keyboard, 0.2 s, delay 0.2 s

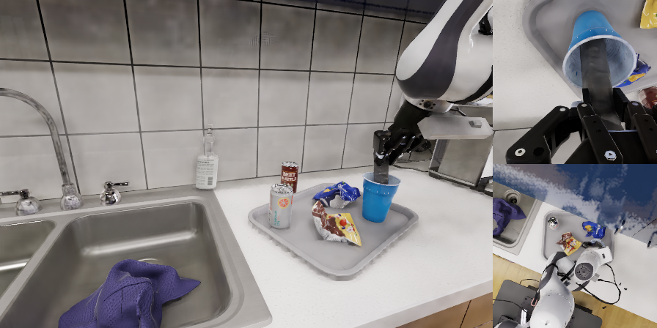R 360 174 590, -8 89 45, -98 0 -18, 30. Camera 473, 0 31 95, 100 -2 0

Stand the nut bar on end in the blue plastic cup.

> f6 x30
